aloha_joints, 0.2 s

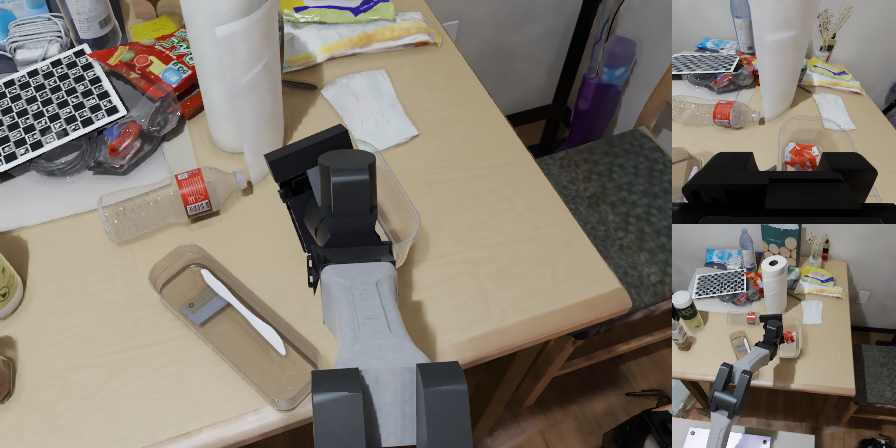R joints -15 137 100 7 -14 -16, 620 -137 70, 87 1 -49, 8 -99 12, 27. Camera 150 2 748, 54 -19 -82, -33 -94 0
[-0.263, 2.398, 1.747, 0.129, -0.239, -0.272, 0.37]

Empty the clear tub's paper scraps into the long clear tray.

[-0.246, 2.400, 1.747, 0.132, -0.216, -0.248, 0.36]
